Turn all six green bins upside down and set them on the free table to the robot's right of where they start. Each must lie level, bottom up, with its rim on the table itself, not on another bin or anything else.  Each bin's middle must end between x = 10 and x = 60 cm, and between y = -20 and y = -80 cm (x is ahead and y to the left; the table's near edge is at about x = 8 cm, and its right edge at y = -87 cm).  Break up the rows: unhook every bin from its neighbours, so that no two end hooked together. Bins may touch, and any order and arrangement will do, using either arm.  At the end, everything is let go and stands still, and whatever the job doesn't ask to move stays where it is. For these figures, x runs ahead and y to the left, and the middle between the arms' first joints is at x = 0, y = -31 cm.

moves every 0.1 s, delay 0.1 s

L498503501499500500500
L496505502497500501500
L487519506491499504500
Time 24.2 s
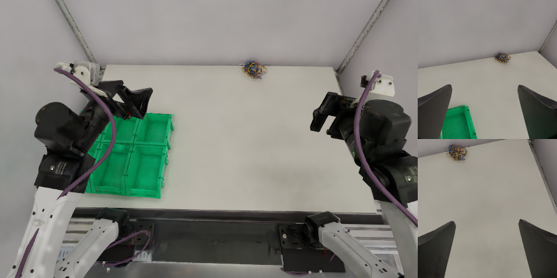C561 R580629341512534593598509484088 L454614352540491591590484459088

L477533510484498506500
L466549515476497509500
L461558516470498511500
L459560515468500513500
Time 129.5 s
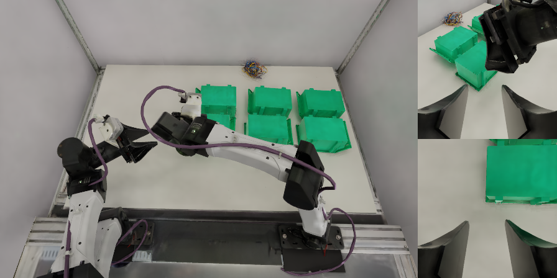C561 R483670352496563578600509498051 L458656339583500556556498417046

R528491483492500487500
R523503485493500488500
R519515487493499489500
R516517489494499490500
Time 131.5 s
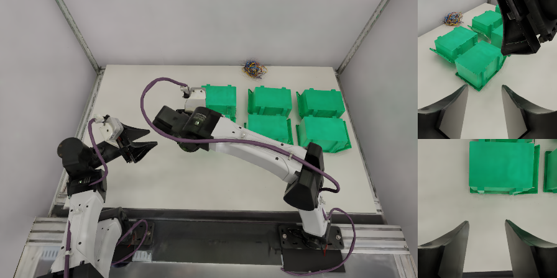C561 R490664347503568573600498498051 L458656339583500556556499417046

hold
hold
hold
hold
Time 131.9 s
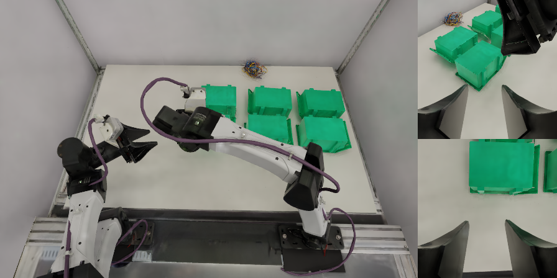C561 R490664347503568573600498498051 L458656339583500556556499417046

hold
hold
hold
hold
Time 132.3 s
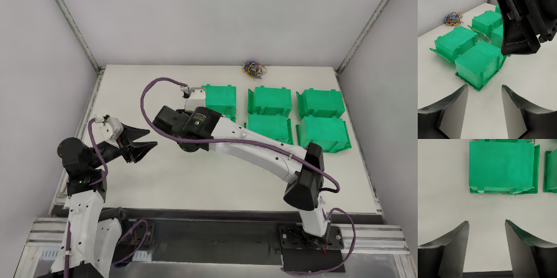C561 R490664347503568573600498498051 L458656339583500556556499417046

done
